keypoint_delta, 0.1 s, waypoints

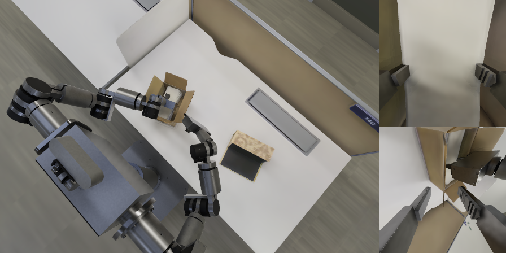R -8 1162 339, -37 63 69, -67 -69 27, 40. L -135 1292 458, 10 96 25, 93 0 -37, 66. Camera 1354, 0 97 24, 100 0 0

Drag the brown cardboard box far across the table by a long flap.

R502500500501503499495497501 L501501500460499514536499483
